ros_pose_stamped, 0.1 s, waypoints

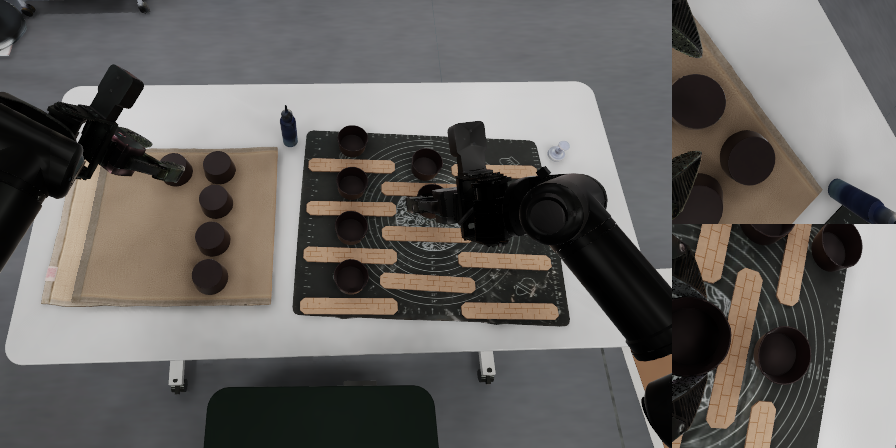R 531 -210 48, 48 12 -87, 17 -98 -4, 62. L 608 295 72, 39 -31 -87, -62 -78 0, 79. Camera 152 -1 854, 38 -3 -93, -2 -100 2
right_pose: {position: {x: 0.5310, y: -0.2101, z: 0.0484}, orientation: {x: -0.964, y: -0.077, z: -0.252, w: 0.040}}
right_gripper: {position: 0.0615}
left_pose: {position: {x: 0.6079, y: 0.2946, z: 0.0722}, orientation: {x: 0.913, y: -0.318, z: 0.243, w: 0.085}}
left_gripper: {position: 0.0792}

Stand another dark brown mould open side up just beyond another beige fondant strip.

right_pose: {position: {x: 0.5317, y: -0.2105, z: 0.0395}, orientation: {x: -0.963, y: -0.081, z: -0.257, w: 0.028}}
right_gripper: {position: 0.0507}
left_pose: {position: {x: 0.6092, y: 0.2965, z: 0.0639}, orientation: {x: 0.913, y: -0.316, z: 0.243, w: 0.086}}
left_gripper: {position: 0.0802}
